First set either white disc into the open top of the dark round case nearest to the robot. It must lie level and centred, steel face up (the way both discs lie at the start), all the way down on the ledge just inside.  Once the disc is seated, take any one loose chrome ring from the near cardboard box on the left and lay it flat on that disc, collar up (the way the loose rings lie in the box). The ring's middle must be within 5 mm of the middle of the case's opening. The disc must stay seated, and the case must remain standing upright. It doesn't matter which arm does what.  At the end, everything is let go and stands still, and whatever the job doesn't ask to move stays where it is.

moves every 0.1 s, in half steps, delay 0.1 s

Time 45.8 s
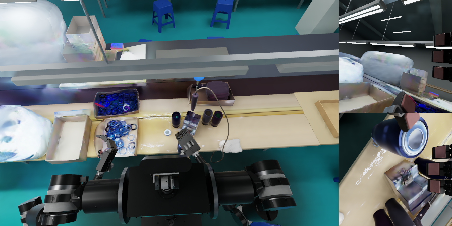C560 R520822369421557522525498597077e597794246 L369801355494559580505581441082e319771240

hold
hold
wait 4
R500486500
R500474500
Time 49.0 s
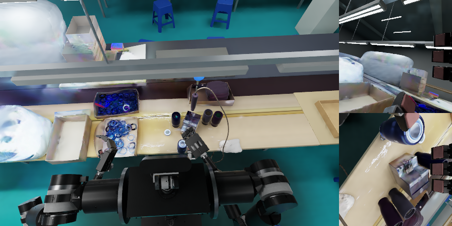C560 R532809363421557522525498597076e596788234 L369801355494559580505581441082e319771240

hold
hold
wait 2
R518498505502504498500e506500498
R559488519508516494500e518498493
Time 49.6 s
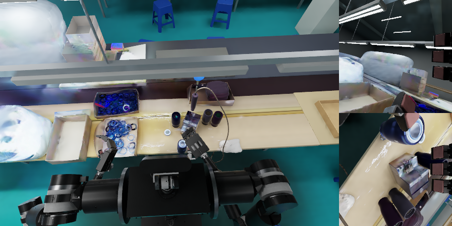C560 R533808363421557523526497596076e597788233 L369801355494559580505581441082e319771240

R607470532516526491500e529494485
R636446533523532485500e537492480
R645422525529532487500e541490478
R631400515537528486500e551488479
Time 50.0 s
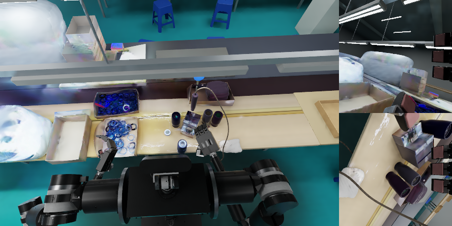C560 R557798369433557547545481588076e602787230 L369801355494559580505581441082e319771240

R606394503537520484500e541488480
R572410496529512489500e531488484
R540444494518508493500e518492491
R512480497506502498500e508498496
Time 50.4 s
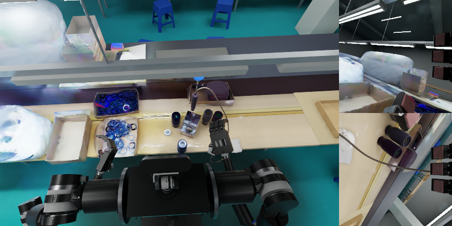C560 R579777370446548569554456572076e611784226 L369801355494559580505581441082e319771240

hold
hold
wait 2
L496504508500498498500e504504504
L482514531500492492500e515520517
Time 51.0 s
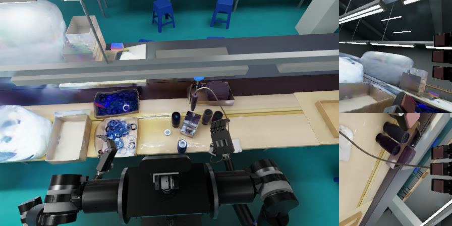C560 R579776370446548569553456572076e611784226 L369801355494559580505581441082e320772241

L467528560501484484500e528538534
L454540586499478476500e543552550
L444546607500474468500e557560567
L440550621502468460500e572564586
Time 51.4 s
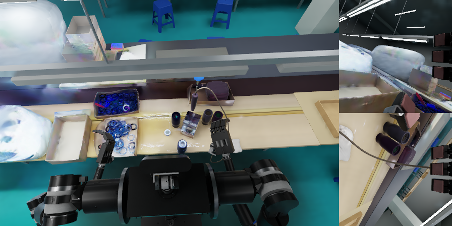C560 R579776370446548569553456572076e611784226 L358811373492561579530577443082e329782252

L441552627504464452500e583560602
L451554630505464446500e592552613
L468556624505464440500e602538619
L488558616507466436500e608524624
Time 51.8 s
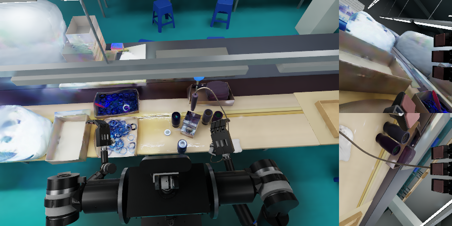C560 R579776370446548569553456572076e611784226 L348822397495562578568559457082e346792271

L515556607507468436500e608508622
L537552594505470436500e606492616
L558548579505474438500e601480603
L571540564503476446500e594474589
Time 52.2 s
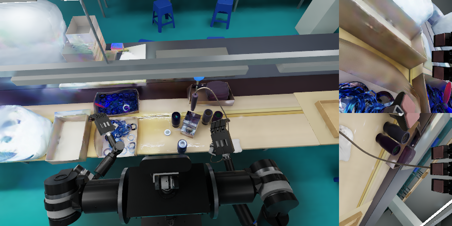C560 R579776370446548569553456572076e611784226 L353837421508557582598513482082e371792298

L576532550502480454500e582470574
L572522538502486462500e565470555
L557514523501490472500e546478536
L535508512501494484500e527486521
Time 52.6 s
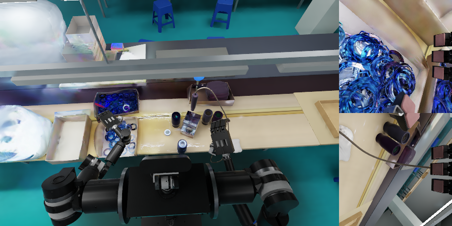C560 R579776370446548569553456572076e611784226 L368843429514552584598483494082e385787311

L512502505e510494509
hold
hold
hold
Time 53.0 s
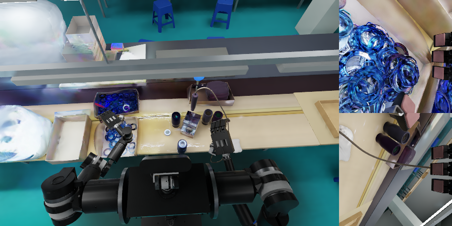C560 R579776370446548569553456572076e611784226 L370843429515552584598481495082e387786313

hold
L492508498
L486518495
L486518495
L484516495
L482518493
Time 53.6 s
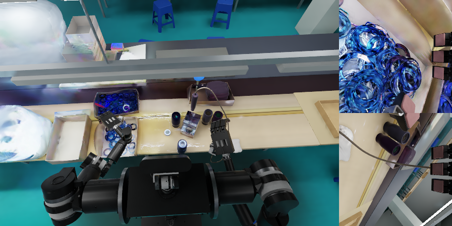C560 R579776370446548569553456572076e611784226 L367847429515552584598481495082e387786313

L488514495
L488514495
L486518495
L488520495
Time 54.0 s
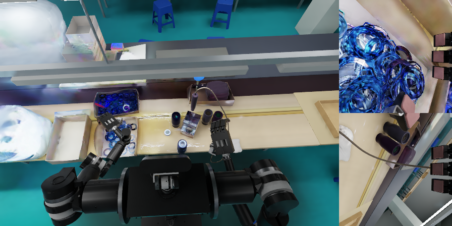C560 R579776370446548569553456572076e611784226 L364851427515552584598481495082e386786313

L492518498
L496516500
L498514500
L498512500
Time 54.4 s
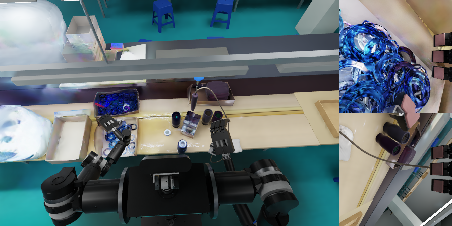C560 R579776370446548569553456572076e611784226 L363854427515552584598481495082e388785314

L500510502
L500504502500500502490
L500500500500500502490
L500500500500500500489
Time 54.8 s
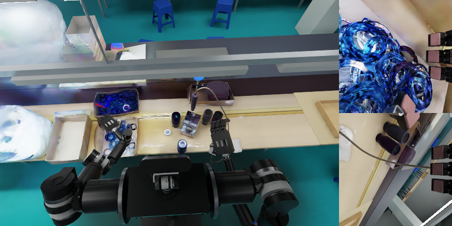C560 R579776370446548569553456572076e611784226 L363856427514553584598481495072e390784316

L500500500500500500488
hold
hold
L500492500
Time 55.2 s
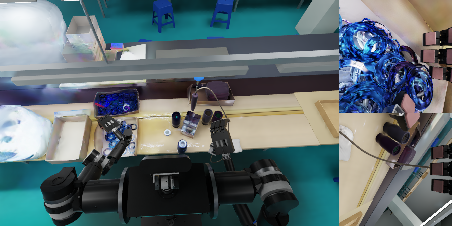C560 R579776370446548569553456572076e611784226 L363856427514553584598481495060e390784316

L500482500
L500474498
L504468496
L512462491
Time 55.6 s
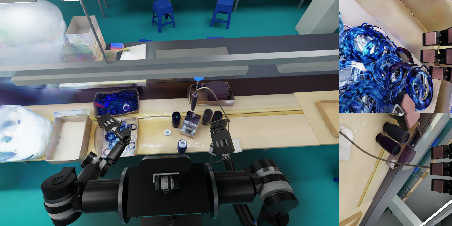C560 R579776370446548569553456572076e611784226 L363850427514553584598482495060e386787312

L517458485
L521454483
L525450481
L517474489
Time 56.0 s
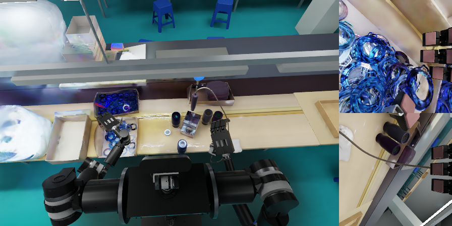C560 R579776370446548569553456572076e611784226 L367841424514553584598482495060e383789307

L504498498
hold
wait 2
L508498502502504500500e500502496
L531492512504512500500e502504492
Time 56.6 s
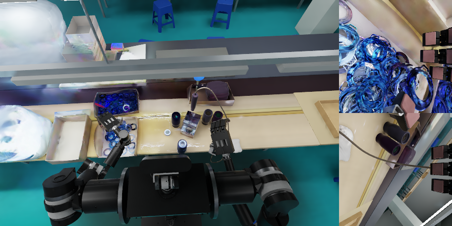C560 R579776370446548569553456572076e611784226 L369839423515552584598482494060e383790305

L561484521506522500500e507506488
L593476529510532501500e511508483
L621472526512540503500e515510477
L649468518514548503500e518512471
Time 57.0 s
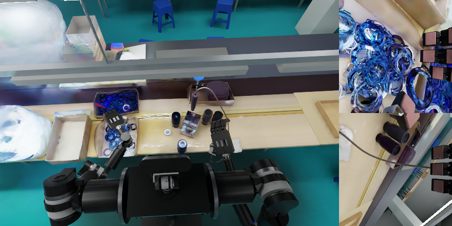C560 R579776370446548569553456572076e611784226 L389833430535546581594484469060e385792301

L676464505514554501500e518514467
L695460486512558503500e520512465
L706458465510562505500e522512459
L711460441510564503500e522512457
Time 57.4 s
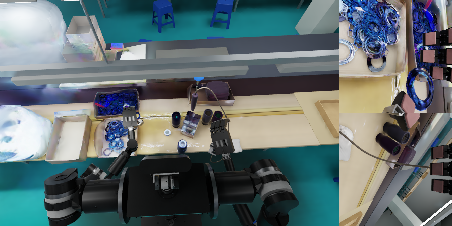C560 R579776370446548569553456572076e611784226 L432824427568540561569491429060e389795294

L709464417508564502500e522512457
L698470394506562506500e522510455
L682472379506560508500e522508455
L661478370503556510500e522506459
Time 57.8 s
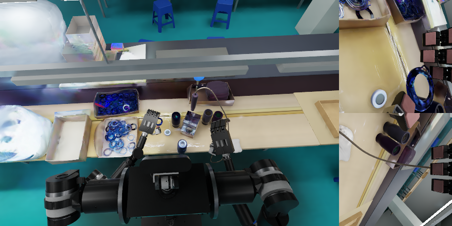C560 R579776370446548569553456572076e611784226 L472817408587540528532496405060e393797285

L637482369501550510500e520504461
L615488374499544510500e520504463
L592492383499538510500e518502467
L569494397501532510500e511502473
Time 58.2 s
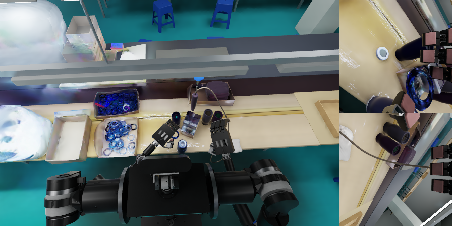C560 R579776370446548569553456572076e611784226 L502814380588547495495498400060e398798277

L550496418500526508500e509500476
L533498442498518506500e509500484
L516498467500508502500e505500490
L505500488e500500496
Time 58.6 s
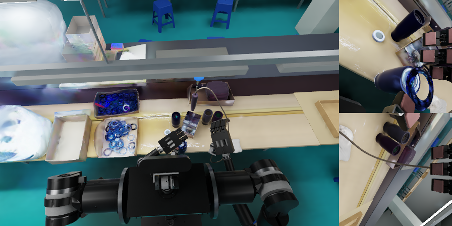C560 R579776370446548569553456572076e611784226 L512813364583552480478497402060e400798273

hold
hold
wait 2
L504508508
L505518516500500502500
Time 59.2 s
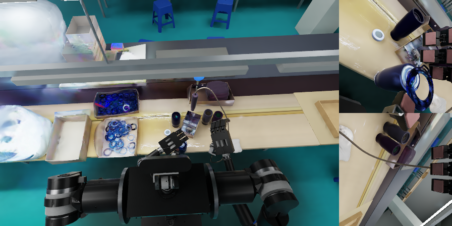C560 R579776370446548569553456572076e611784226 L512814363583552479478497403060e399798274

L503516516
L505514516
L505518518498500502500
L503510510
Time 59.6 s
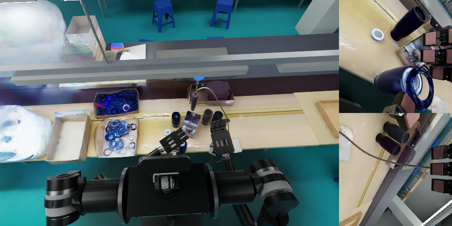C560 R579776370446548569553456572076e611784226 L513818367582553479478496403060e398798279

L504508508
L503516510e482498531
L502518508
L500516504
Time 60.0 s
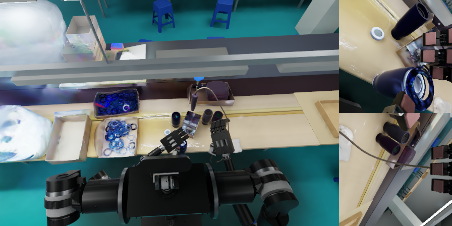C560 R579776370446548569553456572076e611784226 L514820369582552479478495403060e397797283

L500514500
L500512500
L500506500500500500530
L498502500500500500530
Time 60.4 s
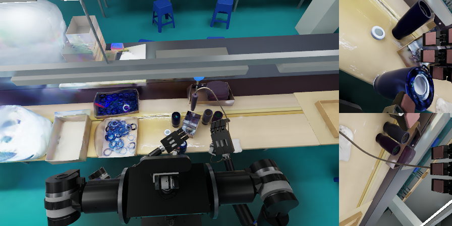C560 R579776370446548569553456572076e611784226 L514823369582553479478496403071e395797287

L500500500500500500507
hold
L500486500
L498476498
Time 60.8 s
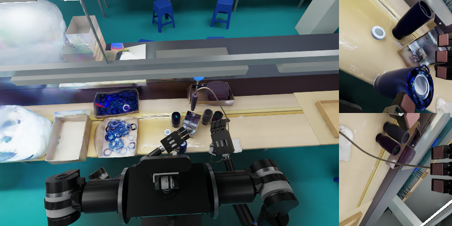C560 R579776370446548569553456572076e611784226 L514823369582553479478496403088e395797286

L498466494
L498460492
L497454486
L495450478
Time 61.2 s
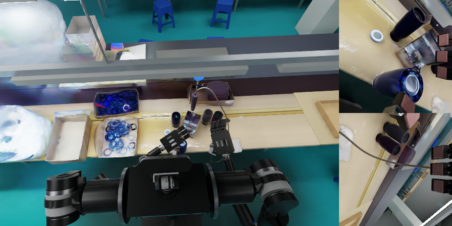C560 R579776370446548569553456572076e611784226 L513815367582553479477496403088e401797277

L493440472
L492432470
L495460484
L500492496
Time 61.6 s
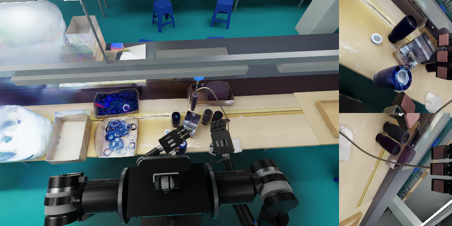C560 R579776370446548569553456572076e611784226 L512803362582553479478496403088e410796266

hold
hold
hold
hold
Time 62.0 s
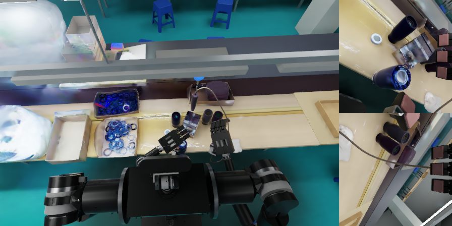C560 R579776370446548569553456572076e611784226 L512802362582553479478496403088e410795265

hold
hold
hold
hold
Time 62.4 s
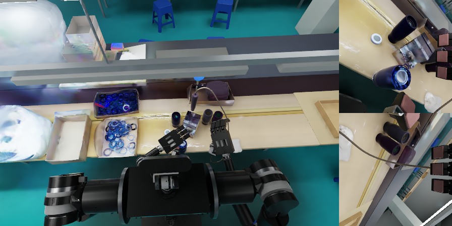C560 R579776370446548569553456572076e611784226 L512802362582553479478496403088e410795265

hold
hold
hold
hold
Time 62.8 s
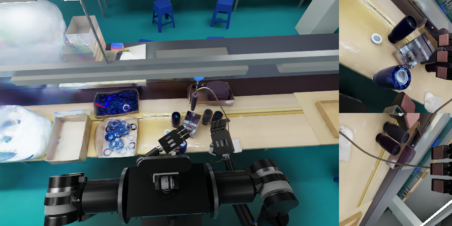C560 R579776370446548569553456572076e611784226 L512802362582553479478496403088e410795265

done
